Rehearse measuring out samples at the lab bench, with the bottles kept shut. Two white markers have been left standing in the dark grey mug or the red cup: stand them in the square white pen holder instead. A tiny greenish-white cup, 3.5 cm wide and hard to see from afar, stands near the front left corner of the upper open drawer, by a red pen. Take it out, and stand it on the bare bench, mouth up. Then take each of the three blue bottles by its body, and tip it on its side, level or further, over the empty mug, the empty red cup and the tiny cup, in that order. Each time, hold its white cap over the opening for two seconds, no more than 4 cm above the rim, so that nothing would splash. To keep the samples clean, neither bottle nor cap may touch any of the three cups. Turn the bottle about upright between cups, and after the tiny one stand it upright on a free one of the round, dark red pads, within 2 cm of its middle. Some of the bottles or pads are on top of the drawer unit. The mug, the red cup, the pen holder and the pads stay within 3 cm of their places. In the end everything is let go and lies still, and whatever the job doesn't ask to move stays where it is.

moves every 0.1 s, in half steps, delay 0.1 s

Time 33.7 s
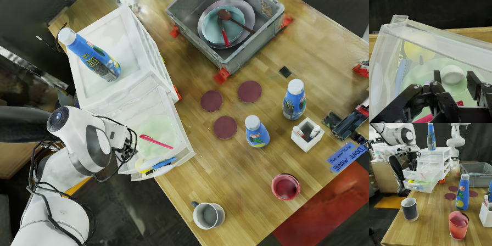C564 R378707305500600499445501583035e421590204

R501502499
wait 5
R501486499
R501472499
R501436499
R501398499
R504366496
R506348489
R531366475
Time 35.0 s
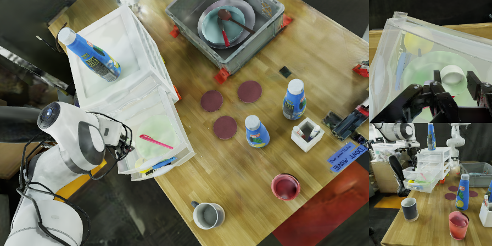C564 R379695307501600502445499584035e422587201

R552390462
R599430443494498503490
R636458426493498504490
R663484411493496504490
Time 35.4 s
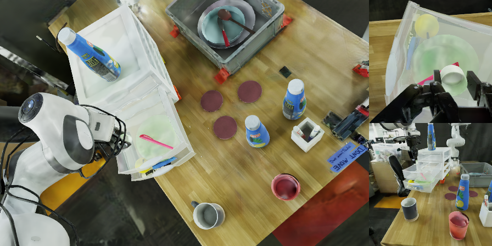C564 R388683306502600502446500584035e425581195

R672496407494496506490
R670510407499496507490
R664520409499496507490
R656538418500496506490
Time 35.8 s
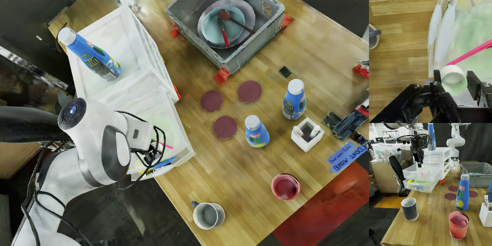C564 R419686295503600499446502584035e433573187

R647552426500496506490
R631578445501496507490
R620598459501496507490
R605618474501496507490
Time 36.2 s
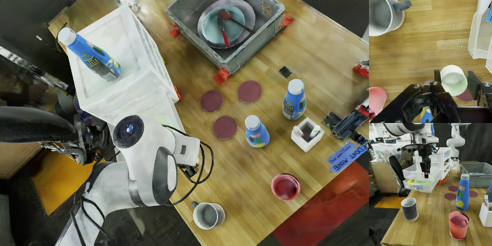C564 R440696288503600499447503584035e438572184

R595636487501496507490
R579648497501498507490
R568654503500498506490
R545638508500498506490
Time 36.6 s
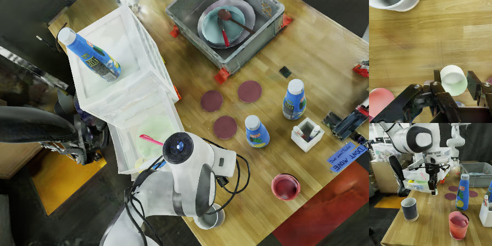C564 R458720283502600499447502585035e444578193

R525620514500496506490
R510588521500496506490
R500566525
R497544525
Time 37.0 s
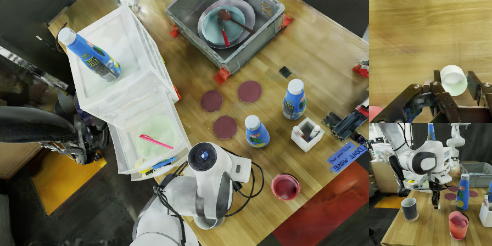C564 R461736282502600499446502584035e447586202

R499530524
R499514521
R499504518
R497504517
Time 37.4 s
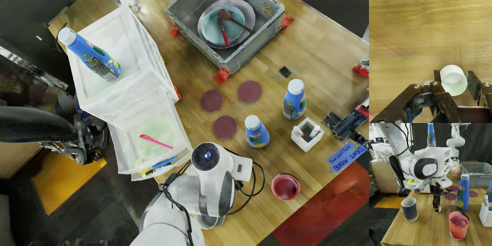C564 R462741283502600499446502584035e448590205

R497504514
R497504514
R497504514
R497504514
R496504510
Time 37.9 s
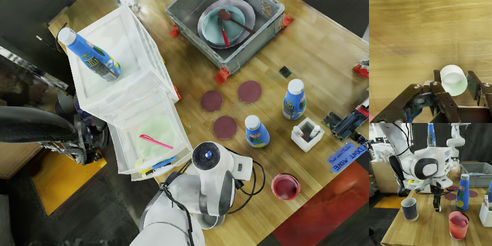C564 R462741284501600499446501584035e448590205

R496504504
R496504499
R496504496
R496504496
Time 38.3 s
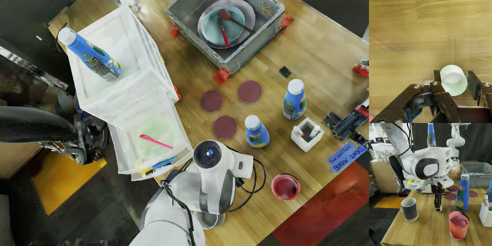C564 R462741285501600500445500584035e448591206

R496504496
R496504496
R496504496
R496504496
R496504496
R496504496
R496504496499500501520
R496504496499500501520
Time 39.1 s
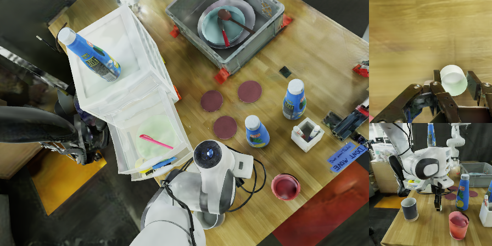C564 R462741285500600500445500584035e448591206

R496504496499500501520
R497500497499500501513
R497476500500500500505
R499454501
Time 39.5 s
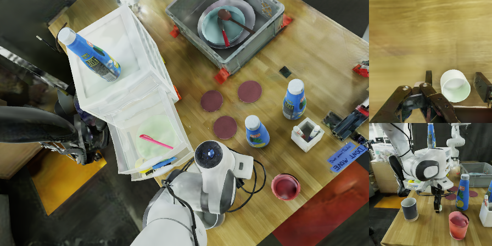C564 R461743285500600499445501584055e449591206

R504422499500508503500
R507394490499514507500
R523374483497538520500
R535364476497558531500
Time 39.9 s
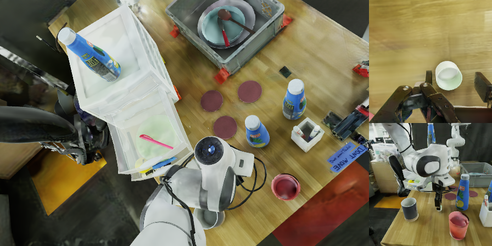C564 R462734287496600500451498587055e450588203

R545376477500578542528
R551392480504590549528
R547416490510596555526
R538434496514600557517
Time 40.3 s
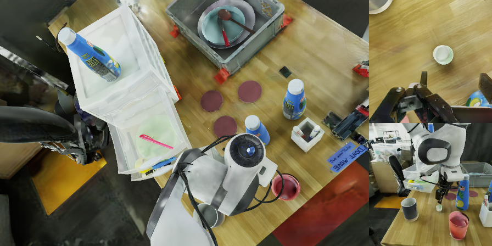C564 R469720287476597507488490599070e455582195

R534448503518600555508
R531456503520598557500
R541460507524596555500
R551462508527596555500
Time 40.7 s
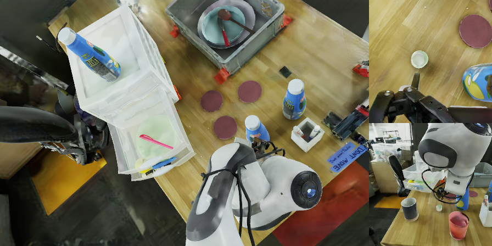C564 R477713292456580540549484586083e464581189

R562468514527592555500
R568476520528588554500
R552496535524572547500
R533512549521558541500
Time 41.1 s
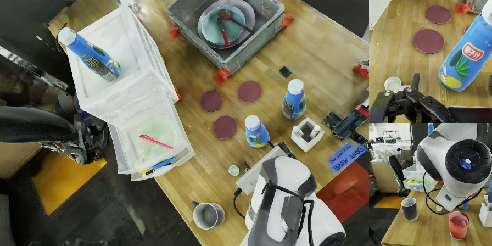C564 R486708296461561569583490555083e470581186

R510522552514536528500
R494526554507520518500
R492520537501510510500
R494512520500504506500
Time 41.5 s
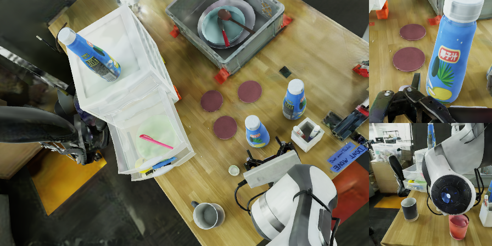C564 R489711303468550581593499537083e476586188

R497506506
R499504499
R497502494
R496504493
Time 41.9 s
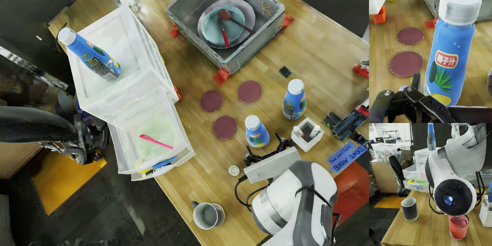C564 R489711306468548582593500536083e477588189

R496504493
R496504493
R496504493
R497504492
R500504492
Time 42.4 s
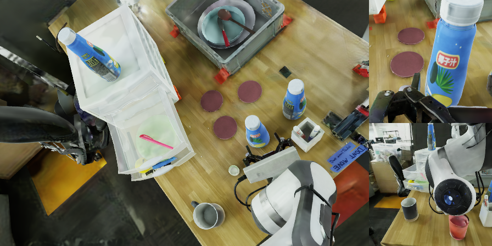C564 R488712306468548582593500536083e477588189

R501500493
R501498496
R500496497
R499494499
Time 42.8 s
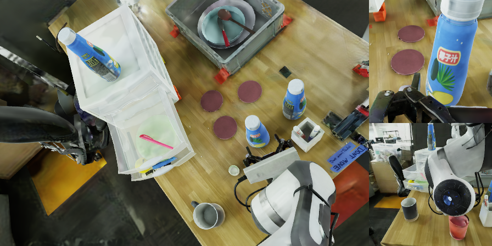C564 R488713305469549581593501536083e476588189

R499494499
R499494499
R500494497
R500496497
hold
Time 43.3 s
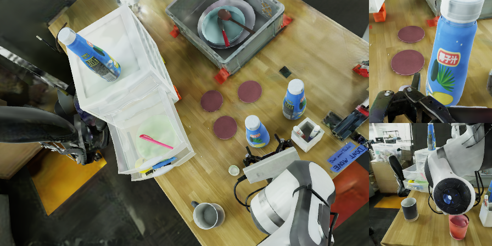C564 R488712305469549581593501536083e476588189

hold
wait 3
R494508511
R492514523
R483526542
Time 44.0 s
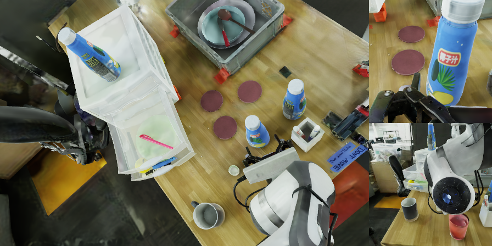C564 R487712305468550581593501536083e476588190

R480538562
R484544569
R489548571
R497544559
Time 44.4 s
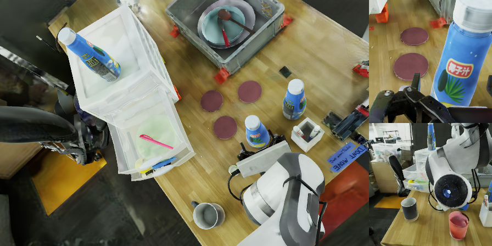C564 R483714310468550580593501537083e475590193

R506540551
R511530537
R514524528
R513520521
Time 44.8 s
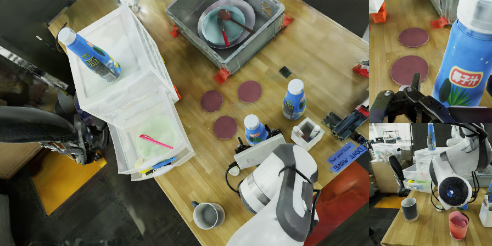C564 R482717315467550580593501537083e476594196

R513516518
R510516518
R508516517
R507516516501502499460
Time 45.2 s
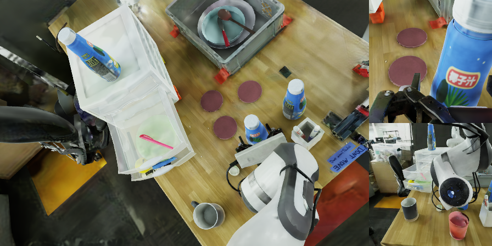C564 R483718316468550581593501536083e476595197

R506512511501502499460
R503508506501500499460
R500502503501500499460
R499498499501498499460
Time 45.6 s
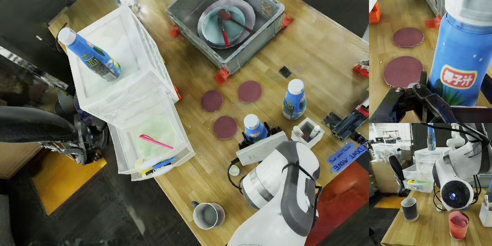C564 R483719318469549581594501535067e477597198

R497498497500498497460
R499498496500498497460
R499498496
R499498496
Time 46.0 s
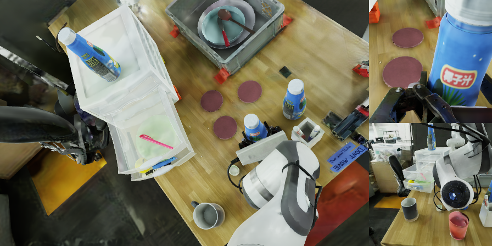C564 R483719318469549581594501535067e477597198

R499498496
R499498496
R499498496
R499498496
R500498494
R500498494
R500486494
R500472494
R496448490
R487426484500496503490
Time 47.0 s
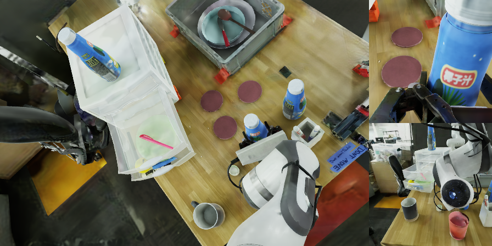C564 R484718318470550581594499535067e476596198

R467420453499488504490
R446422424497480506490
R424430384499470507490
R407436356500462508490
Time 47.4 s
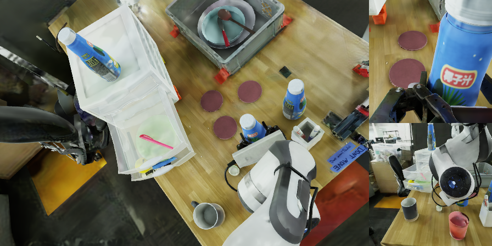C564 R481711314467551579591497541067e473590194

R398444339499456510490
R394448332499452510490
R400454349499456510490
R405458366499462510490
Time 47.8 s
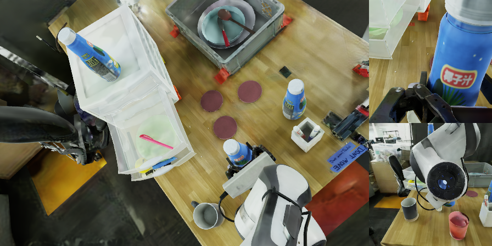C564 R469706294450551570580497559067e469580184

R426464398499472507490
R443470424499478507490
R463472452500486506490
R479476470501490507490
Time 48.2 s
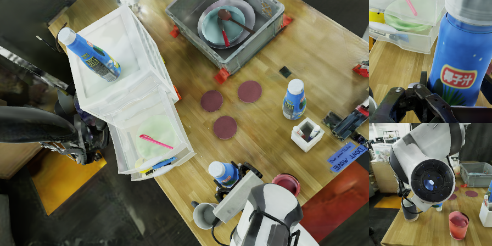C564 R459704280441551562572499570067e464574179

R487478482501494507490
R493478487501496507490
R493478490503496506490
R493478490503496506490
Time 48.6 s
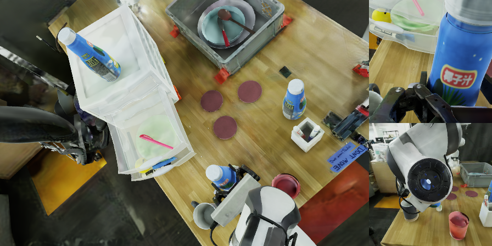C564 R457704279439551561570500571067e463573178

R496482490
R499486493
R499492496
R497496500
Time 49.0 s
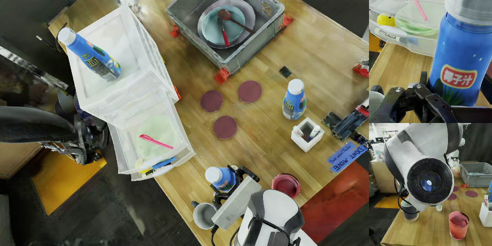C564 R457701277437549561569499572067e463573176

hold
R497502503
R497502503
R497502503
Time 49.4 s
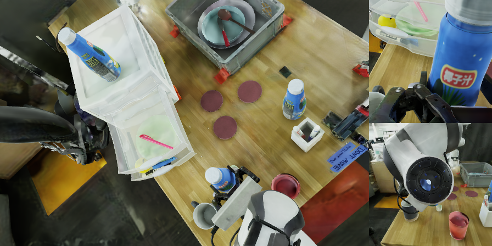C564 R457701277437549560569500572067e463573176

R497502503
R497502503
R497502503
hold
hold
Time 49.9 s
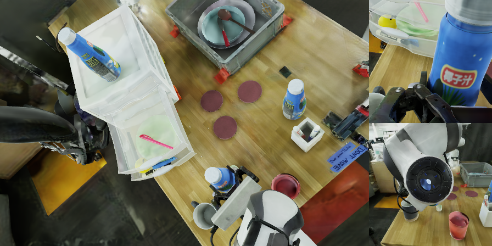C564 R456701277437549560569500572067e463573176

hold
R501504501
R501504501506498494490
R500504500511498489490
R499504499528492472490
R497506497542490458490
R494506494558486442490
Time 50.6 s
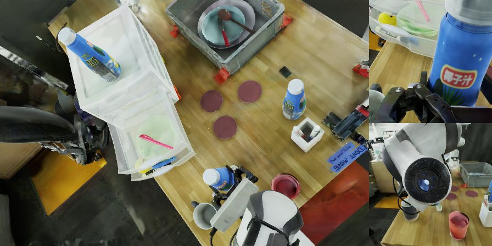C564 R456701278438549562567491574067e462572176

R493504490566484433490
R494504486574484426490
R496504484575482422490
R496504487576482424490
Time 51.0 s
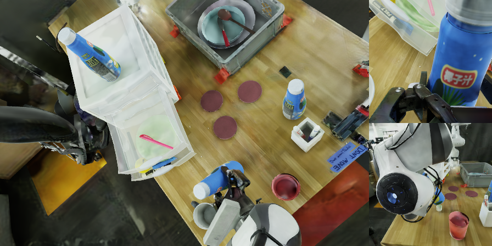C564 R455703277447544572551449569067e461572176

R497502489575482425490
R503506492571484432490
R510512493565488438490
R513516496565488441490
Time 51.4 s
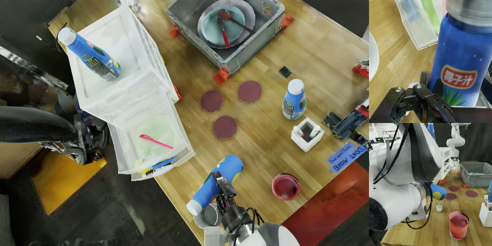C564 R452703275452535580520415549067e462572176

R513518499565490441490
R513516501561492445490
R511512503554494449490
R513508504545496458490
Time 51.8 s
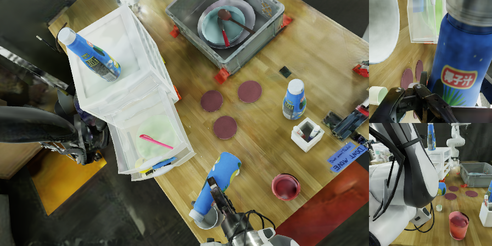C564 R451704273452521585489402518067e468576179

R514502506538498465490
R516500507530500473490
R517500508523500477490
R518504507516502484490
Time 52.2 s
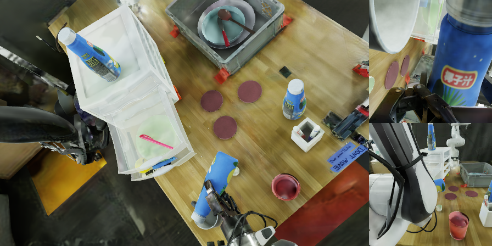C564 R450703273452516586477403505067e471578181

R518504507511502489490
R517506506510502493490
R517508506508504494490
R518508504508504494490
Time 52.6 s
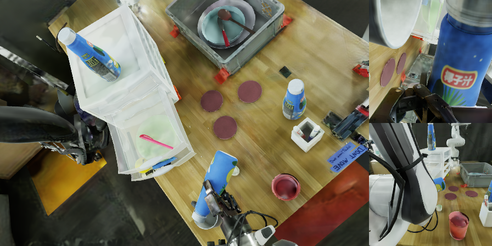C564 R450703274452514587473404501067e471579181

R516510504504504496490
R511508503
R506504503
hold
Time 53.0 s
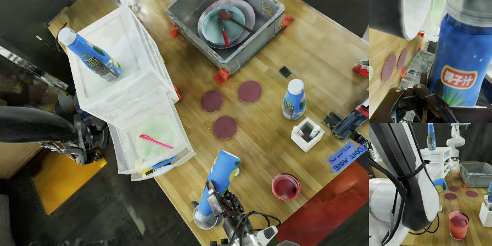C564 R452704274453513588471404499067e473580182

hold
R500496500
hold
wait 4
R499496499
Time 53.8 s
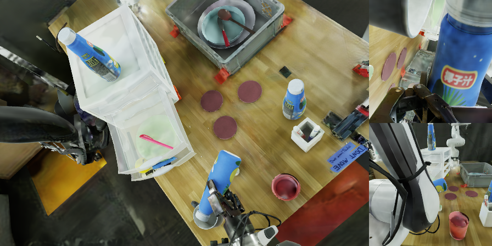C564 R453704274454513588471404499067e473581182

R499496499
R497496500
R497496500
R496496499
R496496499
R496498499
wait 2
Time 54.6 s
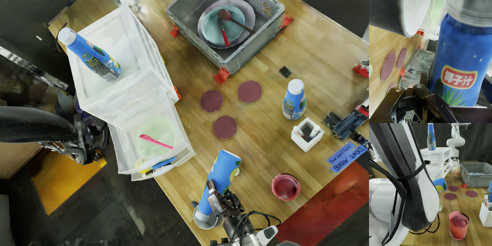C564 R452704274454513588471404499067e473580182

hold
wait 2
R501504501492500506490
R503508500484500510490
R503512500469500520490
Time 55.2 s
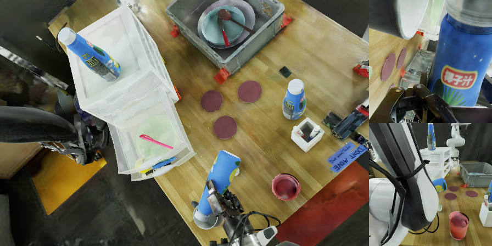C564 R452704274454513588473404500067e472580182

R504512499458500528490
R506506500443500537490
R504500499435500542490
R504492499428500547490
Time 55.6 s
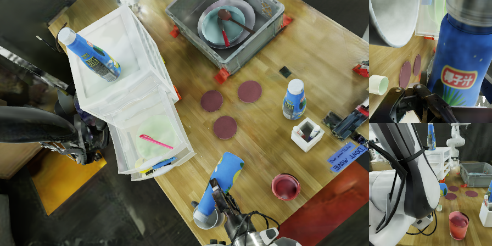C564 R453706273452527584492404526067e468576179

R506486497424500548490
R510484496418500551490
R511486494417500552490
R514488494417502552490
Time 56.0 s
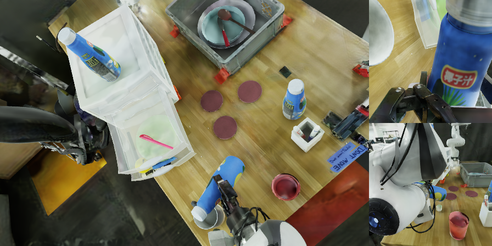C564 R454703272443543570515421560067e461572176

R517494494417504552490
R518500496424504548490
R521504496431504544490
R518506496436502541490
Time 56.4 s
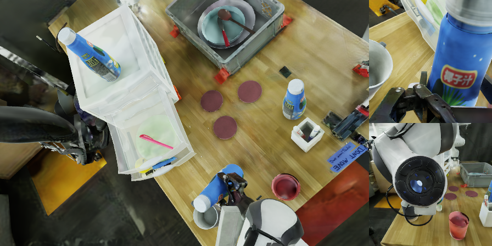C564 R456700271433552554533456583067e460571174

R517510494439500541490
R521514493442500541490
R525516492443500542490
R547524476436502533490
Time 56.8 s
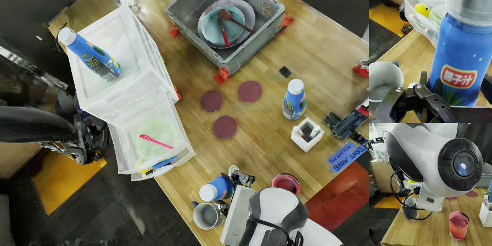C564 R457698270426552542540484590067e462572176

R568532460428506521490
R586538448414508513490
R592536439402510507490
R593538438393512506490
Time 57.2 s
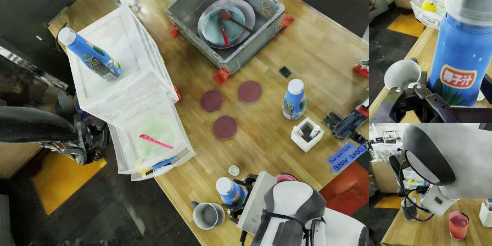C564 R465699263422556528545520587067e467575178

R593542438388512504490
R590548441391512504490
R590554443397512504490
R585558446407510503490
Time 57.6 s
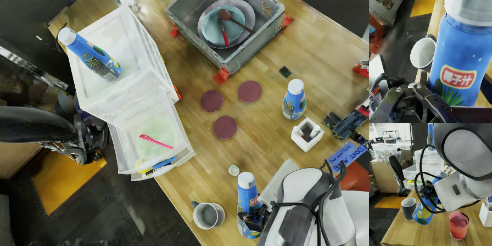C564 R476700254422562504551561561067e470579182

R581558450412508503490
R574556455421506503490
R568552458425504501490
R562548460428502501490
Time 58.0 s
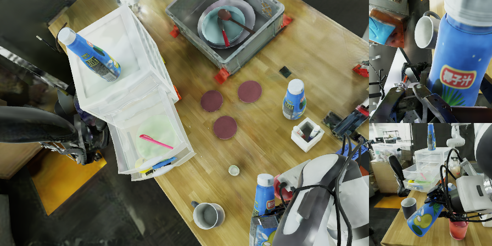C564 R486704248420557484553581525067e477590190

R558544462428502501490
R551538466431502501490
R544536470434500501490
R535532476442500501490
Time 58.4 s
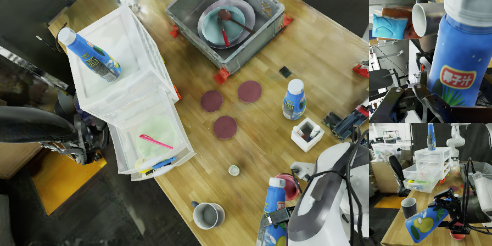C564 R491705244418549471552585496067e482600196

R530530479448498501490
R525528480458496500490
R523526483465494499490
R521526482475494500490
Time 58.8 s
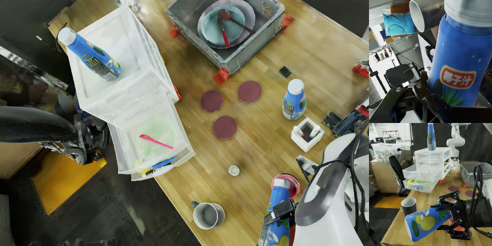C564 R492705244416541465551583478067e484608200

R520526480482492499490
R518526479486492500490
R517526477489492500490
R517526477492492500490
